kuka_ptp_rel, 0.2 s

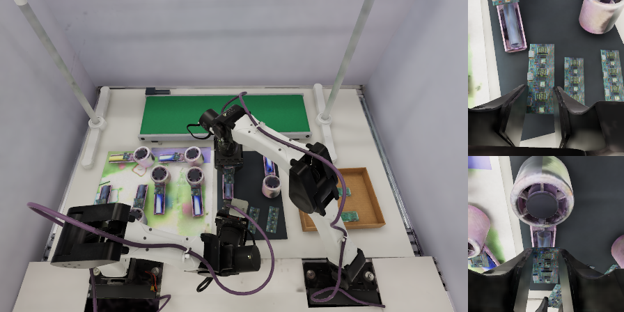R joints 46 130 118 -71 7 43, 305 21 79, 17 -1 -98, 6 -100 2, 27. L joints -90 94 45 -13 -63 -62, 145 -4 65, 90 -19 -40, -20 -98 3, 28. Camera -113 9 851, 52 0 -86, 2 -100 2

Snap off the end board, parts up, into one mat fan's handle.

R: GRIP(0.0)
L: PTP_REL {A1 -0.40, A2 0.35, A3 -0.86, A4 0.67, A5 0.04, A6 -0.59}
L: GRIP(0.0)
